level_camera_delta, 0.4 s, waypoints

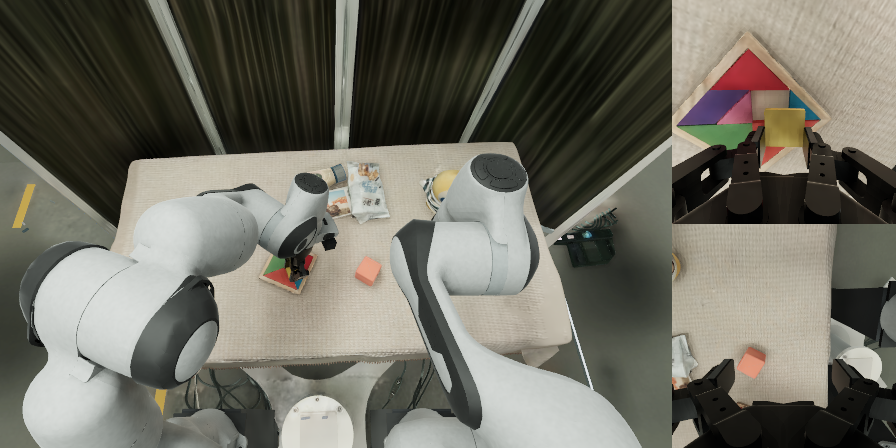R 195 754 265, -2 100 -2, 1 -2 -100, 85. L -119 1005 337, -21 95 -24, 39 -15 -91, 33. Camera 1053, 0 91 42, 100 0 0

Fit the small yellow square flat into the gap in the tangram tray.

L503510508500500500468
